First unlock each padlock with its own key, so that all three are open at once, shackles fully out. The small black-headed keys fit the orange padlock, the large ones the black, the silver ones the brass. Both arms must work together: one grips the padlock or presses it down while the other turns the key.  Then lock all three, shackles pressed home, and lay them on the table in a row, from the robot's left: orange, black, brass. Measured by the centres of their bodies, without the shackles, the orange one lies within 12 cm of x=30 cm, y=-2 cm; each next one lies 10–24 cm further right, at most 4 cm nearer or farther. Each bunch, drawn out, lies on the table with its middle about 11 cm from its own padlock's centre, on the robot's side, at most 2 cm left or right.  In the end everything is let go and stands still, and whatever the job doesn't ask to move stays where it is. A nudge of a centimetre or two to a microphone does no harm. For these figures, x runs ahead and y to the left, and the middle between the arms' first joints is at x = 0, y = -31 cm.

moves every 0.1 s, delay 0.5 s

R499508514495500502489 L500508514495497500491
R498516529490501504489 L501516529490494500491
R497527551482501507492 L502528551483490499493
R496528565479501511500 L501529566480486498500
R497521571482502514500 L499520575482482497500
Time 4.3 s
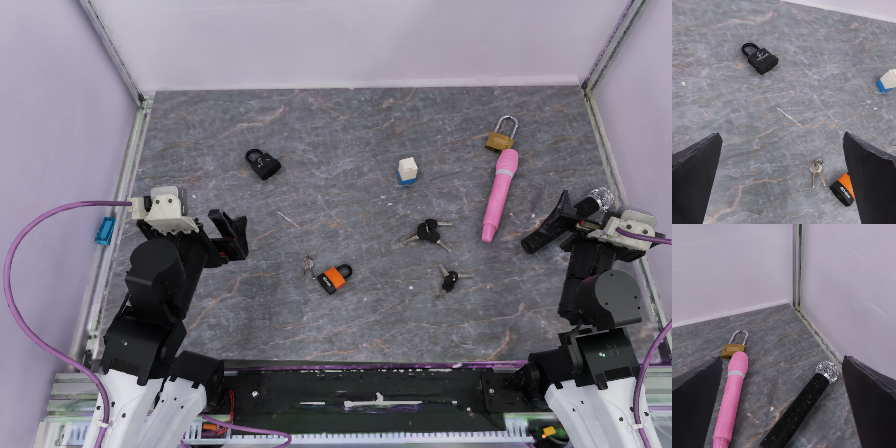C562 R599673352535482592594502465088 L446681351511523597597477495088

R495516573485502515500 L498511580486480496500
R493517573485502516500 L498508581488479496500
R493519573484502515500 L497510580488479497500
R494522572482502515500 L497515578486479498500
R495529570480503515500 L496524573483479498500
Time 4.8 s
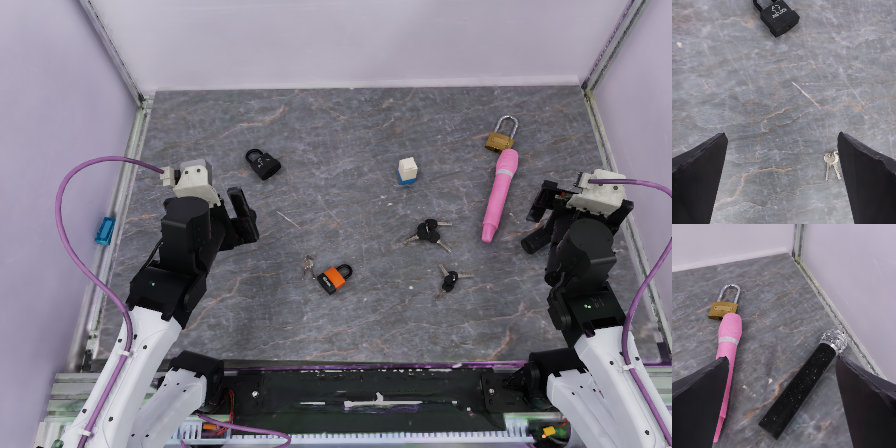C562 R598690370537515592593494464079 L447700367501555584598483510080

R495536568477503515500 L495532566479480499500
R494540565476503514500 L494537562477480500500
R494543562475503514500 L493536550479482501500
R495545558474503513500 L492535538480484501500
R496543547475503512500 L490529516483487502500
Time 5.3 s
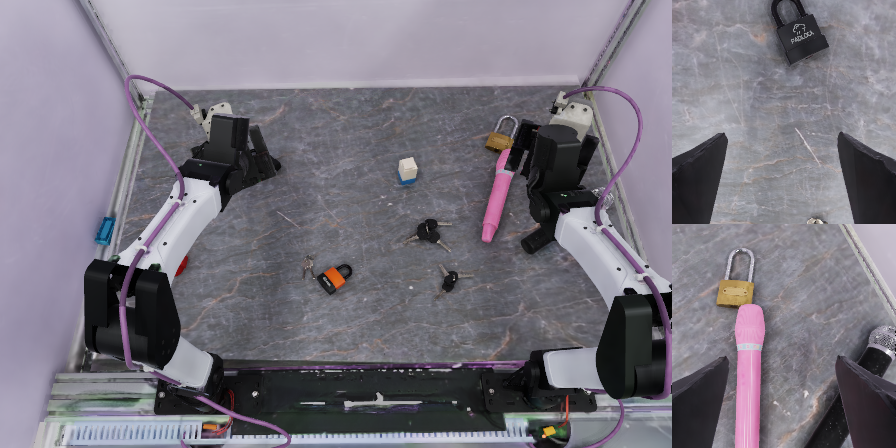C562 R596702397535542583593497463079 L449711396488572568594486532080

R497542537476503511500 L490520507487489502500
R498537517480502509500 L490509495491492502500
R499530505484502507500 L491498493495494502500
R500519492488502504500 L491493493498496502500
R501505492494502503500 L492490497500496502500
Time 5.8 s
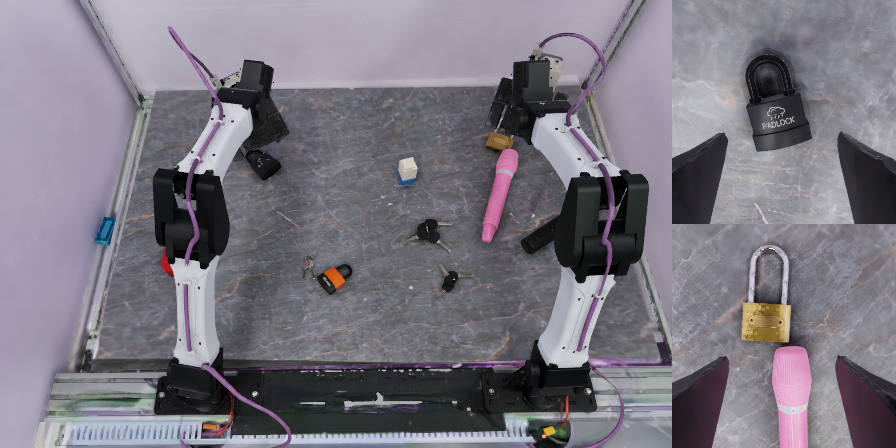C562 R593719428529569566592499461079 L450729424479587545586495550080

R502496494498502501500 L492489499501497502500
R502493498 L492489499501497502500
R503492499 L493489500501497502500
R503492499 L494490501501498502500
R503492500 L497492502
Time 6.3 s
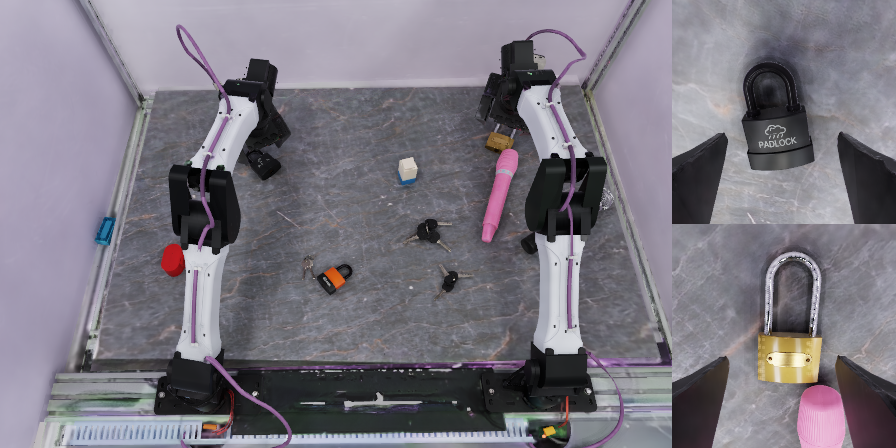C562 R592733437523583550592498460079 L450735424477591535584500555080

R503491501 L499497500
R502491501
R502491502 L501503499
R501491503 L501502500
R500491503 L501502500
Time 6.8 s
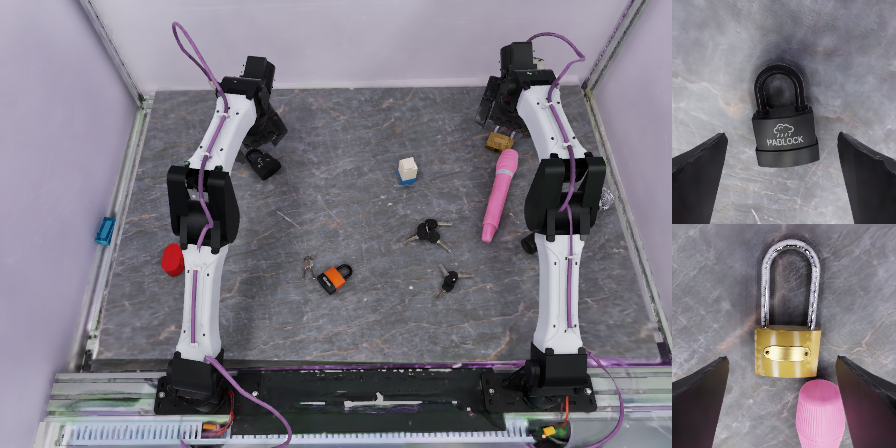C562 R592734436523585548592498460079 L448733424474590535582502557080

R500493502 L501502500
R500496500 L501502500
R500497500 L501502500
R500498500 L501502500
R500497500 L501502500
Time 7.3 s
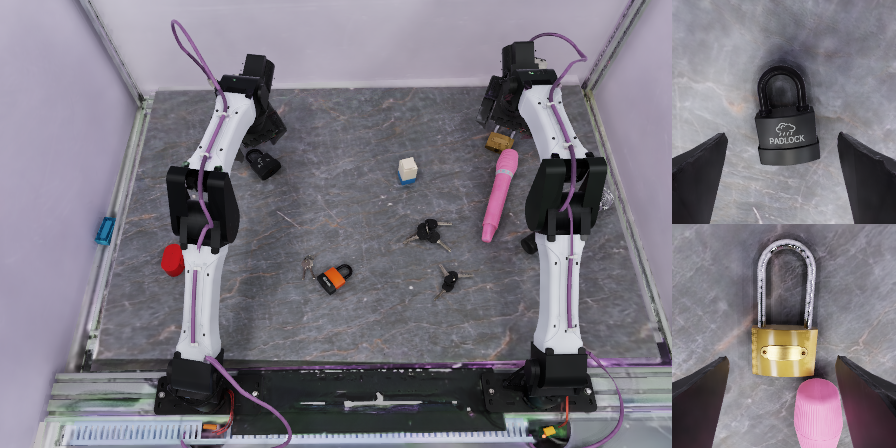C562 R592733436523584548591498459079 L448732424473590534582502557080

R500497500 L501502500
R500498500 L501502500
L501502500
L501502500
L501502500
R500502499 L501502500
R500502499
R501513498499502500500 L504505496500493500500
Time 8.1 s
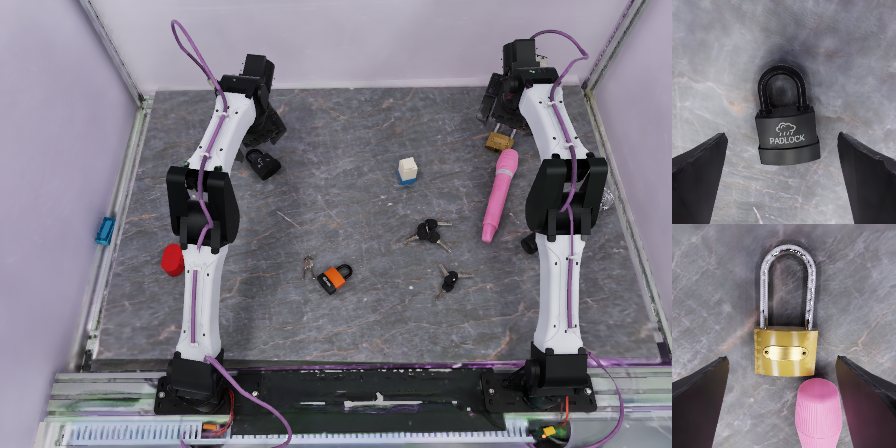C562 R592732436523584549591499459079 L448732424473590534582502557080

R501523497499504500500 L507508492500487500500
R501523498500504500500 L506509491500487500500
R500520502501503500500 L505516491499491500500
R500512506503502500500 L504520492498495501500
R500508508504501500500 L503518496
R499508506 L503510501
R499508504 L503508503503499500500
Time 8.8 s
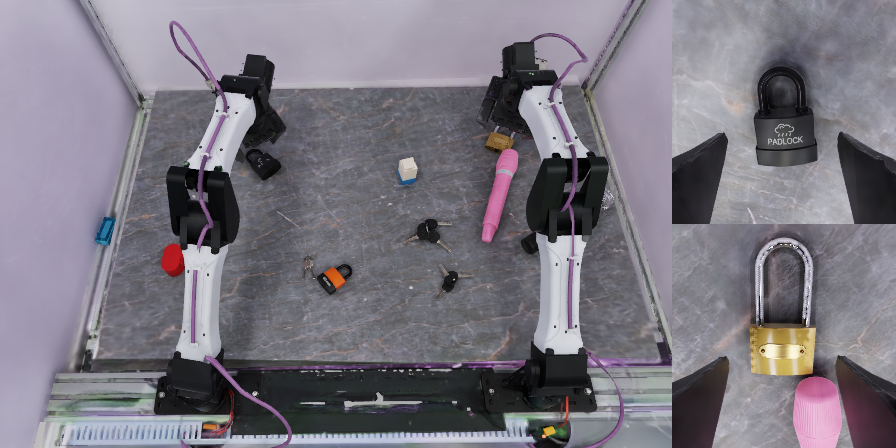C562 R592735434524585547590498457079 L448732424472590534578501562080

R499507504 L503507502
R499509504 L503507502
R499509503 L503505502
R499507503 L503501503503499500500
R499508503 L503501503
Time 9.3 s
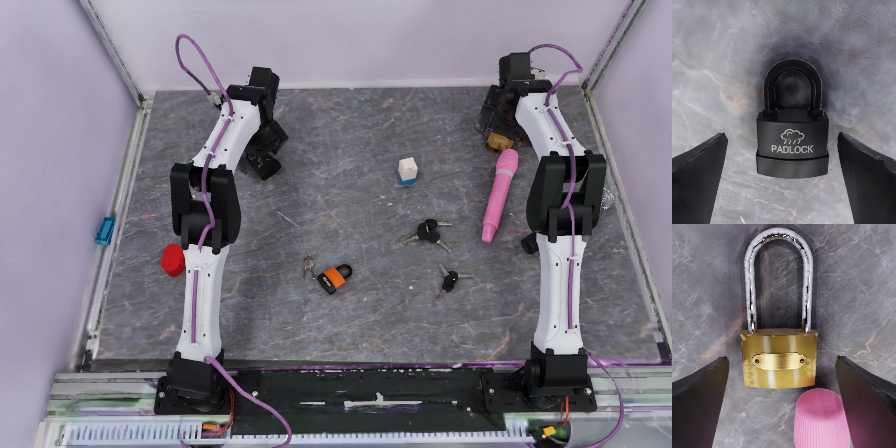C562 R593740434525585546590498456079 L448739421470591529575503567080

R499508503 L503502502
R499506503 L503501501
R499505503 L503501500
R499504503 L503499499
R499504502 L503499500
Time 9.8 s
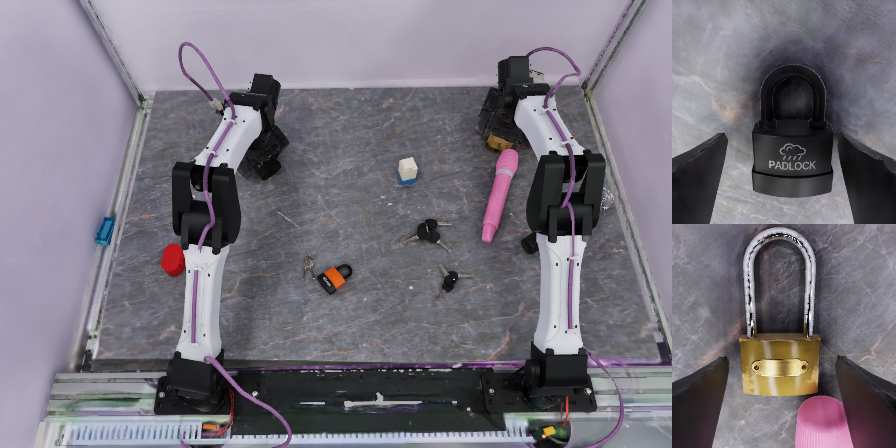C562 R593742434525585547590498456079 L448743421470591530574503567080

R499503502 L502499499
R499504502 L502499499
R499503502 L502499499
R499503501 L502498499
R500503500 L502498498
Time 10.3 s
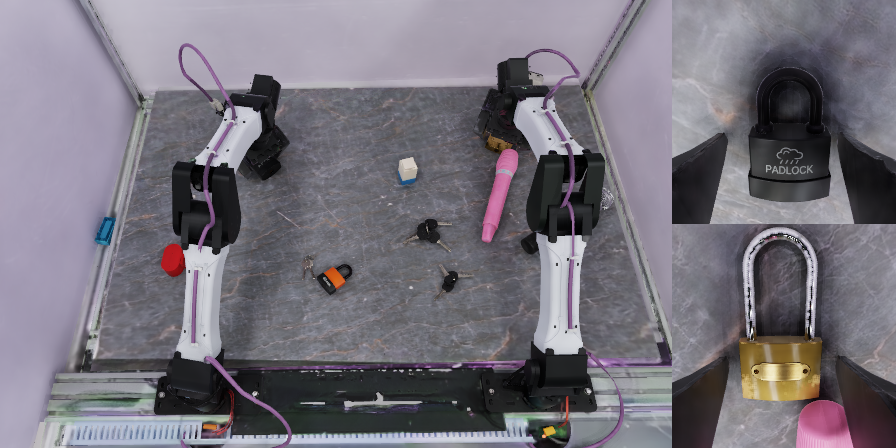C562 R593743435525585547590498456079 L448744421470590530574502567080

R500503500 L501498498
R500503499 L501498498
R500502500 L501498498
R500502500 L501498498
R500502500 L501498498
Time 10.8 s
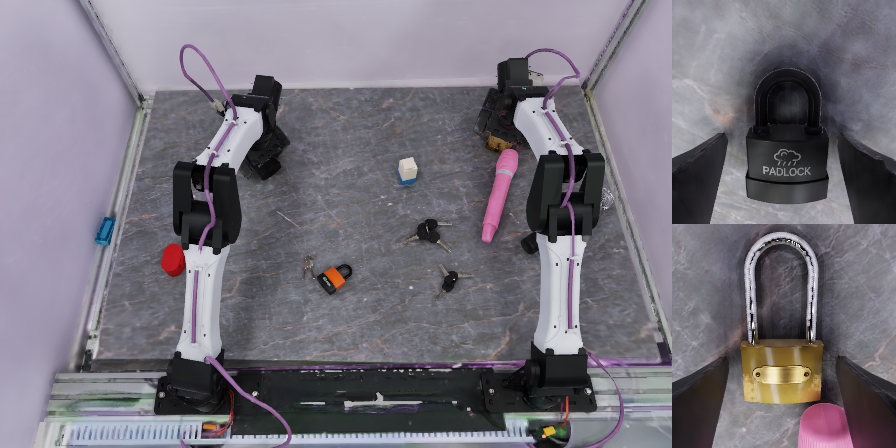C562 R593743435525584548589499455079 L448744422469590531574502568080

L501498498
L501498498
L501499498
L501498499
L501498499
L501498499
hold
R500502500499500500461 L501498499499501500461
R500502500499500500461 L500499499500501500461
R500501500500500500472 L500499500500501500472
R500501500500500500484 L498499502501500500486
R500502500500500500484 L498499502501500500486
R500502500500500500484 L498499502501500500486
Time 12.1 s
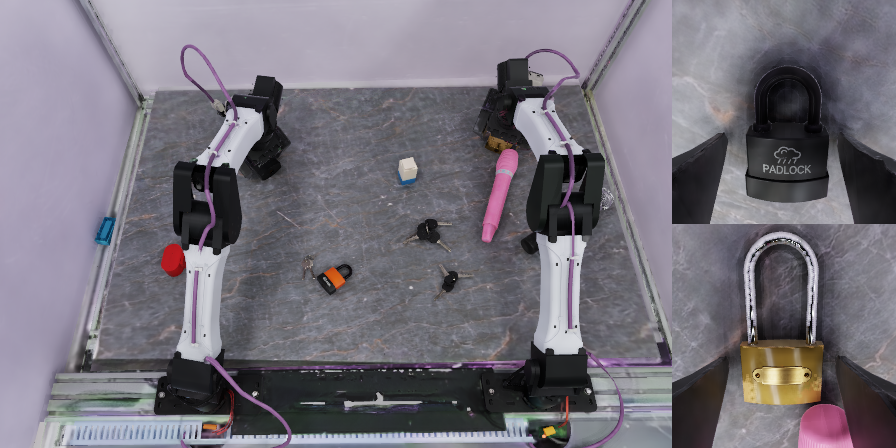C562 R593743435525584548589499455068 L449744421469590531574502568068

L498499502
L498499502
L498499502
L499499502
L499499502
L499499502
L499499502
L499499502
L500499502
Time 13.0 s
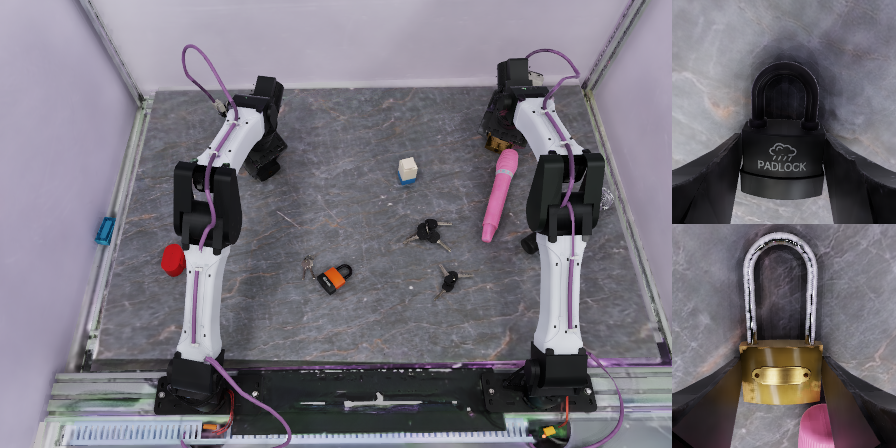C562 R593743435525584548589499455057 L449744421470590531574502567056

L500499502
L501499502
L500499502
L500499502
R500497500 L500495502
R500493500 L500491502
R500483500 L501481502
R500473500 L500471502
R499462500 L509455496501503500490
R498451501 L517444492502505500490
R492437494503498500490 L533445476501511501490
R487428484503497500490 L551445464501517501490
R473432463501493501490 L565453456502521501490
R459425448503489501490 L569466451500523501490
R446428439506485501490 L566483452499523501490
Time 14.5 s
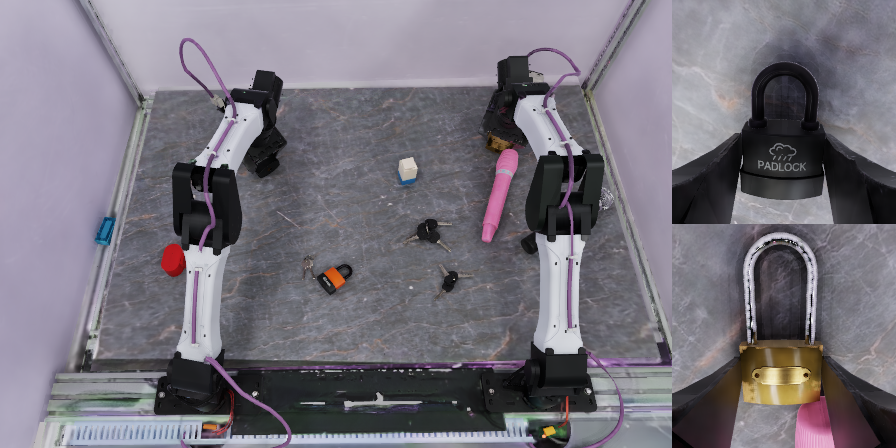C562 R593741434526585545589497455057 L449739421470590530574503567056

R439435442509483502490 L562494455499522501490
R440460451511482503490 L560501456500521501490
R444485456510483503490 L562501459502521500490
R457508467508486503490 L565503461503521499490
R467518479508489503490 L566505463504521498490
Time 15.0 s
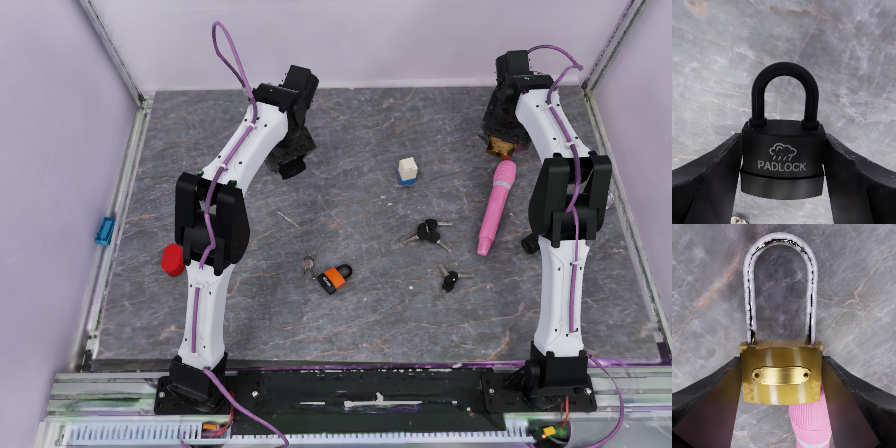C562 R588732422524589539591493459057 L470723407477590537588503548056

R478512498511493504490 L557513469504518498490
R486503510513496504490 L548519474503515498490
R489486518514497504490 L532520486503509498490
R489476521513497504490 L521520496503505497490
R490473518511497504490 L513514504503502498490
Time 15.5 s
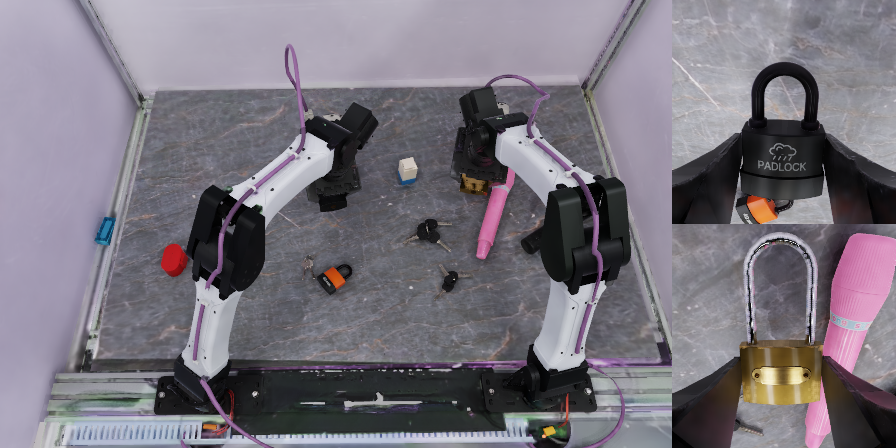C562 R567734395516590540597493479057 L496727385487591539598507518056

R492475512509497503490 L508509505503501498490
R492475510508497503490 L508504505
R493476509508497502490 L506504504
R493477508507497502490 L505503503
R494480507506498502490 L505503502
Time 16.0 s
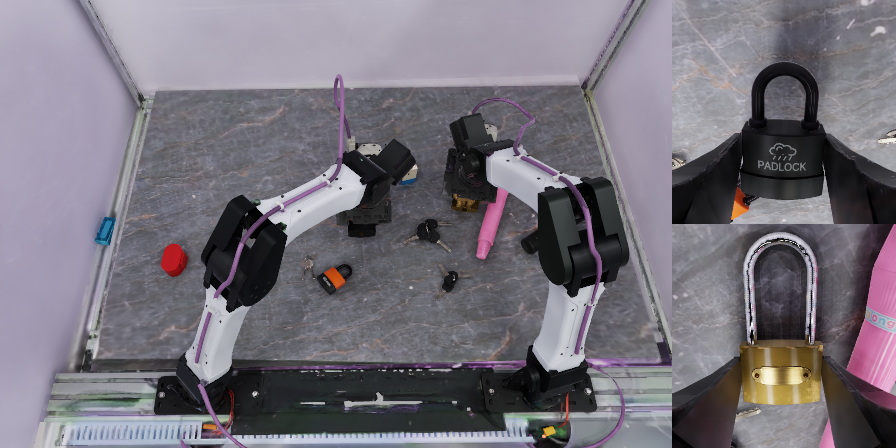C562 R566741395514589544598495480057 L507734377493591541600506504056

R495487505504498501490 L504503502
R498495503 L503503501
R499500502 L502503500
R500501502 L501503500
L500503500
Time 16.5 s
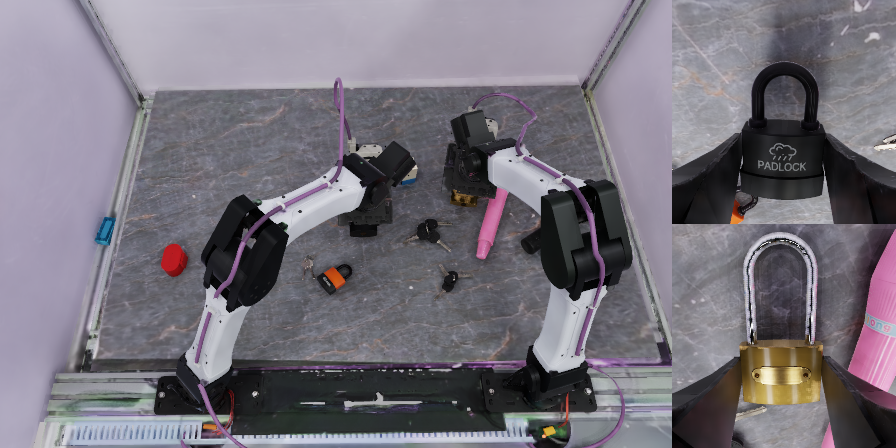C562 R565737397512587549598497481057 L508735378494590543600504504056

L500503501
L499503501
L499502501
L500499502
L500498502
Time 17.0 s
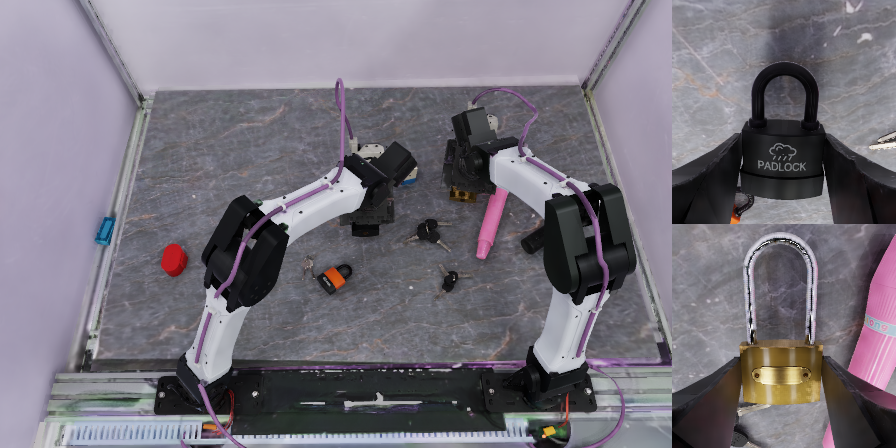C562 R564735397511585551598498483057 L509735378495590543600503504056

L500498502
R500502500 L500498502
R500503500 L500498502
R501503499 L500498501
R501503499 L500498501
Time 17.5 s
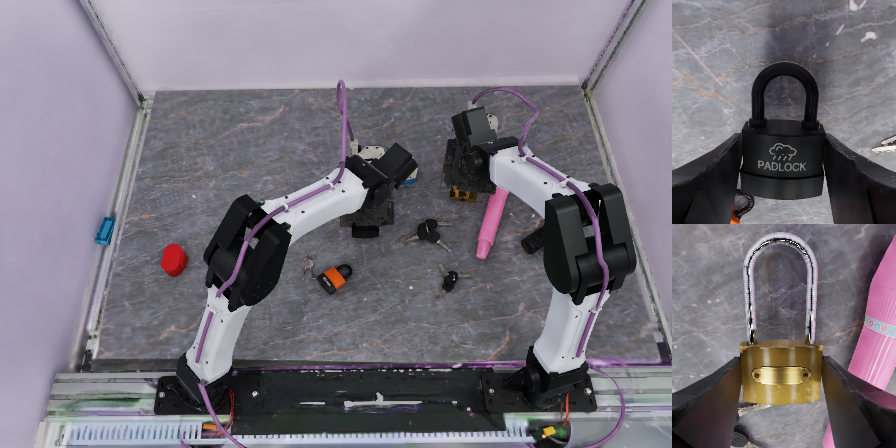C562 R564734398511585551598498483057 L509736378495590543600504504056

R500503499 L501498501
R500503499
R500509499 L501505501
R500514499 L500510501
R500518499 L500515500
R501519498 L499517499
R502520495 L497519497
R502520493 L495521496
R503521492 L495521495498500502490
R502519492 L495519495498500502490
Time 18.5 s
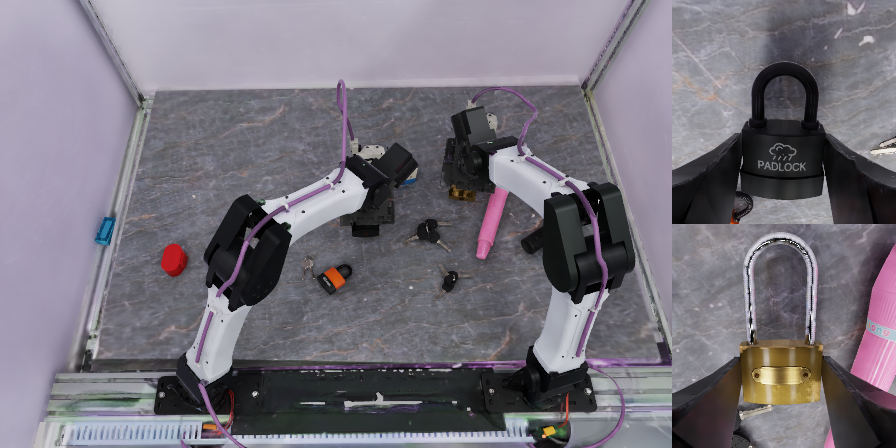C562 R563735399510585552598499483057 L509736379495590544600504504056

R502518492 L495516495
R502517492 L495515495
R503514492 L494513495
R503513492 L494513494498500502490
R503512491497501500490 L494512494498500502490
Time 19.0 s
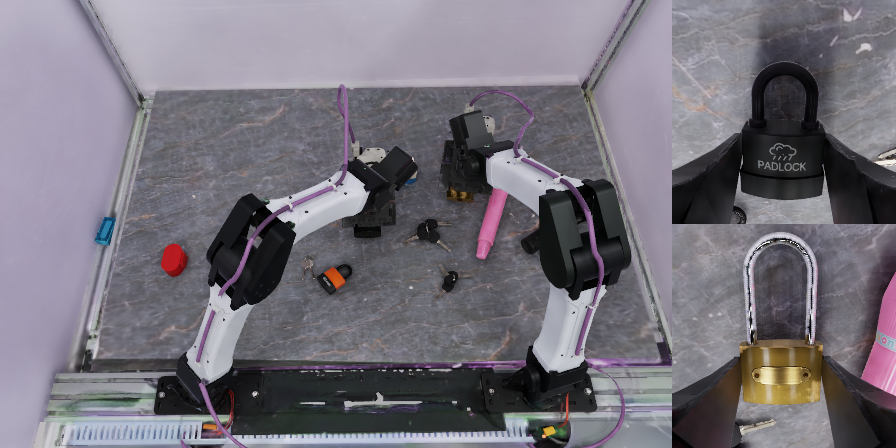C562 R563738400510584553598499483057 L510739379496589545600503504056

R503512491497501500490 L494511494498500502490
R503512491497501499490 L493511494498500502490
R503512491497500499490 L493511494498500502490
R503511491497500499490 L494509494498500502490
R502507494 L497504497
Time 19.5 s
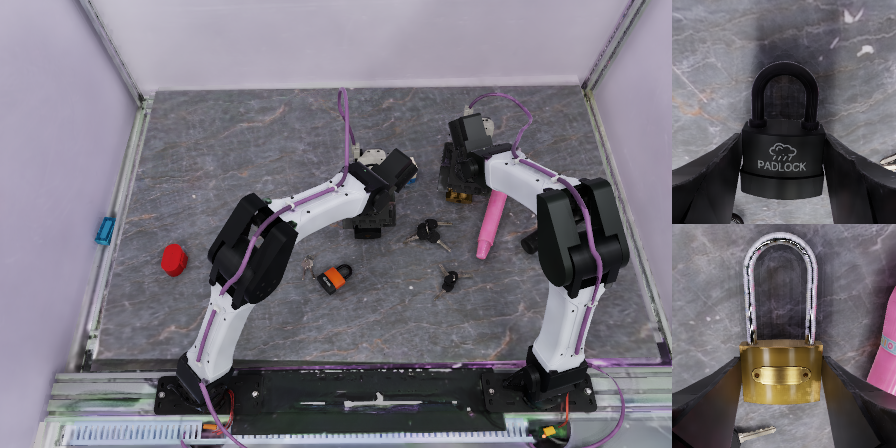C562 R563740400510584553598499482057 L510741380496589545600502504056

R501502498
hold
hold
hold
R500498500500500500515 L500500500499500500517
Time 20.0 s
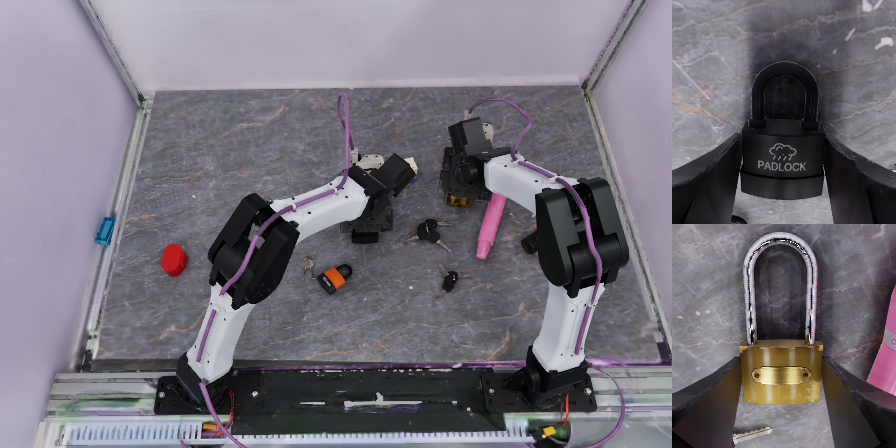C562 R564743398511585551598498483057 L509743378495590543600504504056

R500498500500500500515 L500499500499500500517
R500498500500500500513 L500499500500500500515
R501499498
R501495497499500500500 L500494500
R501490497501500501500 L500490500501500499500
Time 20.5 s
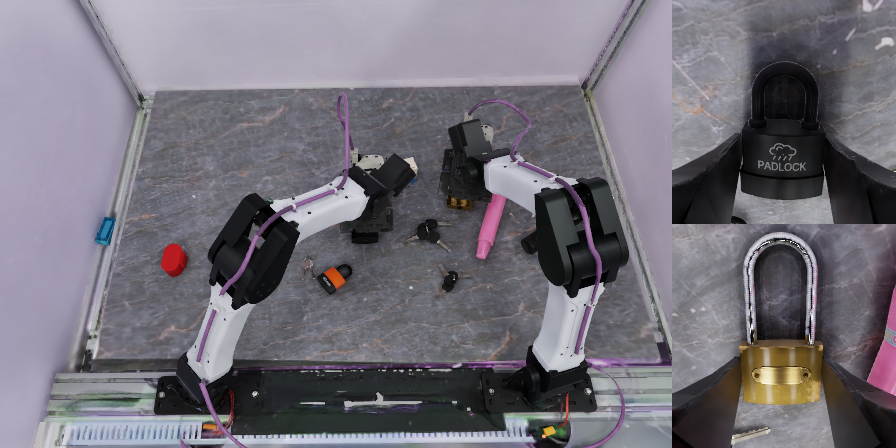C562 R564743398511586551598498483057 L509743378495590543600504504056

R501481497503500501500 L500481500502500497500
R501472497505500502500 L500472500504500496500
R501464497507500502500 L500461500505500494500
R501462495507500502500 L500453500507500492500
R507457488500502502488 L506444490505505494460
R513452481493504502488 L511441480502510498460
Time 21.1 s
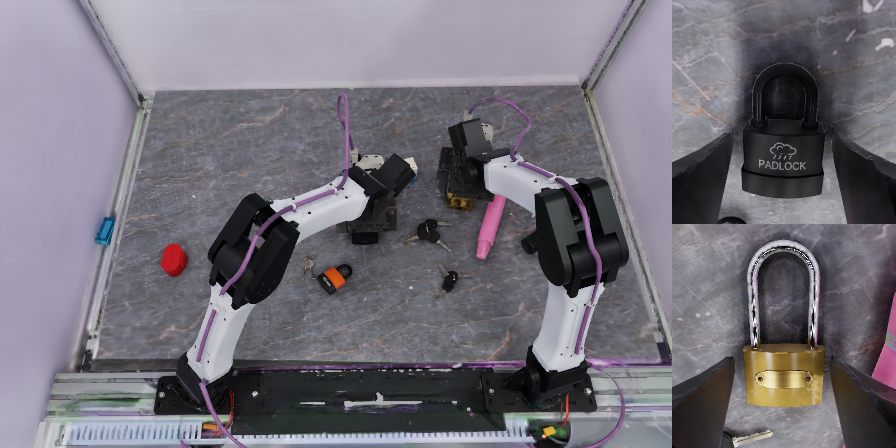C562 R563742399510584553598499482070 L509743378494590544600504504071

R528466465479509503490 L528449460499521501460
R539480453470514505500 L544455445498531502485
R545511443465516506500 L552470431496538503490
R541535437462515506500 L554481426495542504500
R524546446468510505500 L553495428495542503500
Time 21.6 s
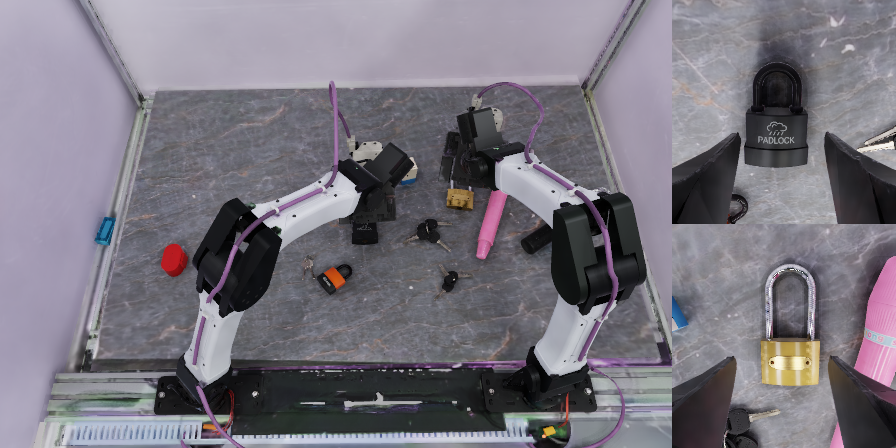C562 R563728400508579561598504483064 L510731379501587550600497503047

R511547459475506505500 L552507432495541503500
R503536470483503504500 L545522442495536503500
R500525476487502503500 L542533453495531503500
R500516482490502502500 L531536470496521501500
R501513484491502502500 L521534482496514499500
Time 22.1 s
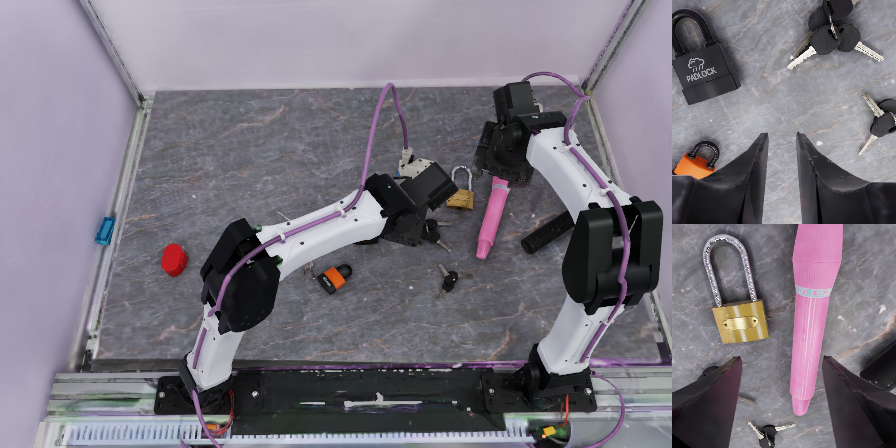C562 R577721391512591540594502467059 L529720359517587546593501464019

R501513484491502502500 L513521491497508498500
R501513484491502502500 L508514494497505498500
R502512485492502501500 L506509494497503498500
R502509488494501501500 L504509493497503499500
R501506492496500500500 L502509493496502500500
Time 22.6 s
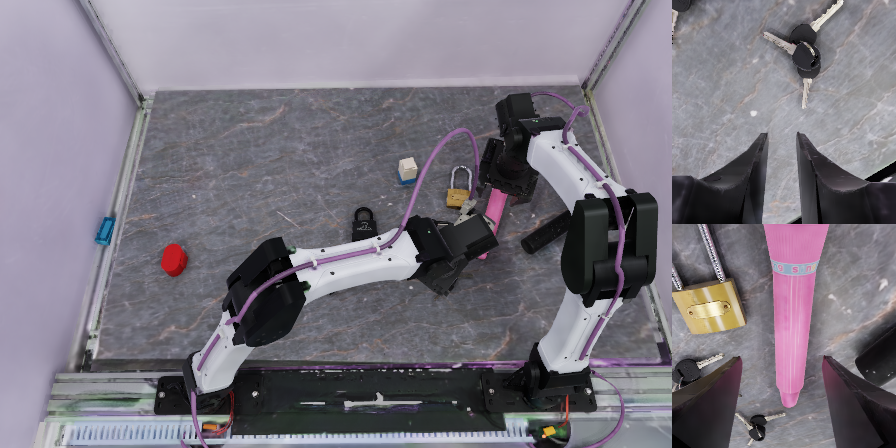C562 R578728386511595529593500464059 L543729340527590534573504432019

R500502496 L501509492496502500500
L501508493497502500500
L501507495
L501504497
L502501498
